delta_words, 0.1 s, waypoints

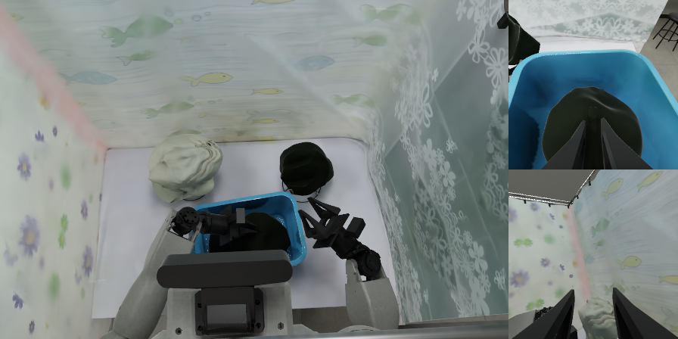R 132 971 278, -69 -44 57, 55 20 81, 40. L -1 1210 279, 87 49 0, 3 -6 -100, 16. Camera 1408, 0 93 36, 100 0 0

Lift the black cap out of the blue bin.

R tipright 1 open 1 L left 5 up 52 away 7 tipnear 3 cw 1 tipright 8 close 16
